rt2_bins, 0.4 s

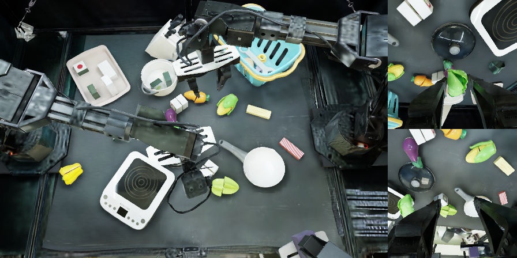R 75 -49 187, -15 -6 -99, 30 -95 1, 48. L -48 31 140, 28 12 -95, -34 94 2, 30. Camera -267 -10 806, 36 0 -93, -2 -100 -1

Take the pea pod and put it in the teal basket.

0 99 158 130 128 129 127 58 144 109 130 127 128 128 255
